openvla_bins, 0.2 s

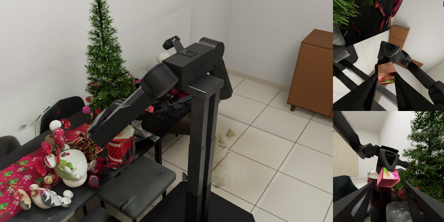R -86 -6 1959, -83 -1 -56, -48 -50 72, 69. L -105 -16 1937, 75 7 66, 21 -97 -14, 36. Base. Camera 2069, 0 -83 -56

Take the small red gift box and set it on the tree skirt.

122 127 123 128 128 129 165 128 128 128 128 128 128 80 128 128 128
